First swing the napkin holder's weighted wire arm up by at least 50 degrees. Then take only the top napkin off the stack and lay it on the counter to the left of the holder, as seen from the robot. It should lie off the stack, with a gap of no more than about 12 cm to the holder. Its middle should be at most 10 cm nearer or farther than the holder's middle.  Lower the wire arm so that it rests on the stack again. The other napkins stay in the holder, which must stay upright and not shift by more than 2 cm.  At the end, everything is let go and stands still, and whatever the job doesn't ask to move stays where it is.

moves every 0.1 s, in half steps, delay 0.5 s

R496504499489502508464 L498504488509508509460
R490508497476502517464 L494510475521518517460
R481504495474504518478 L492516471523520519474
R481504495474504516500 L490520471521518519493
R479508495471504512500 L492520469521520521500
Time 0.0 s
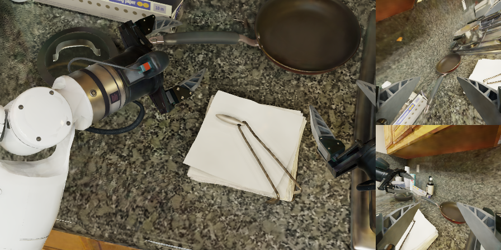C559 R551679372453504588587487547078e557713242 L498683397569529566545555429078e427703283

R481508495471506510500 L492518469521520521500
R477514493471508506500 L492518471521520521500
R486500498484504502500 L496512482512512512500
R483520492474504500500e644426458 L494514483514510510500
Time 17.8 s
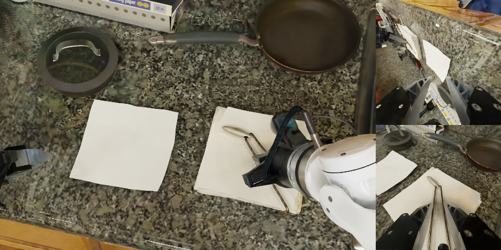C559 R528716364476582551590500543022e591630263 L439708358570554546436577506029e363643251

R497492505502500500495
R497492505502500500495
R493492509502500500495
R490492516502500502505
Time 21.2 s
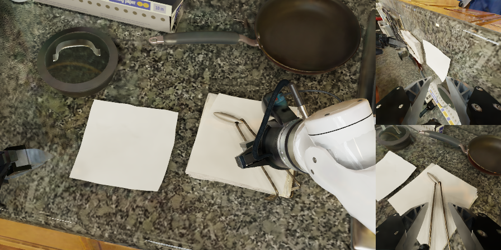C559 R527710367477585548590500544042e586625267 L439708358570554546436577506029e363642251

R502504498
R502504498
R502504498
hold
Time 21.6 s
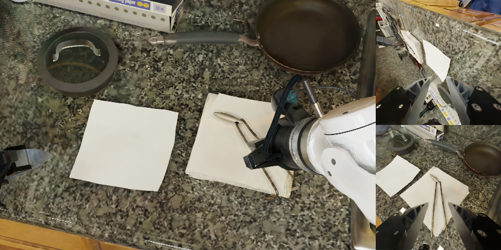C559 R528703364476584549590500544042e589623263 L439708358570554546436577506029e363642251

hold
hold
hold
hold
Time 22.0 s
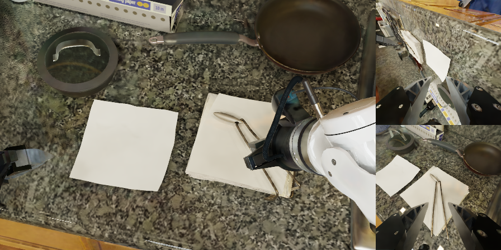C559 R528703364477584548590500544042e589623263 L439708358570554546436577506029e363642251

hold
hold
hold
hold
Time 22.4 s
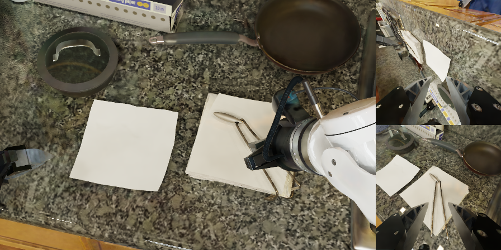C559 R528703364477584548590500544042e589623263 L439708358570554546436577506029e363642251

hold
hold
hold
hold
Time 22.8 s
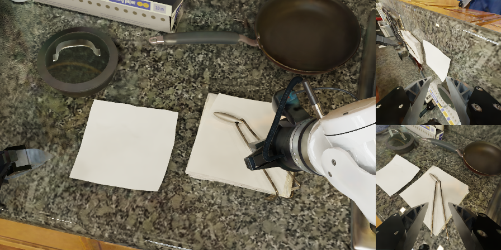C559 R528703364477584548590500544042e589623263 L439708358570554546436577506029e363642251

done
